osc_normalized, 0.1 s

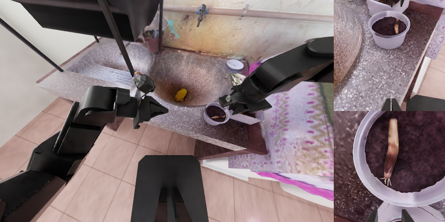R 401 -237 82, -1 0 -100, 97 22 -1, 20. L 367 32 139, 16 -87 -47, -99 -17 -1, 1. Base. Camera 217 26 398, 50 0 -87, 0 -100 0

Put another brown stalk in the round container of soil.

[0.012, -0.081, -0.003, -0.001, 0.010, 0.034, 0.58, 0.000, 0.000, 0.000, 0.000, 0.000, 0.000, 0.97, 0.000, 0.000, 0.000]
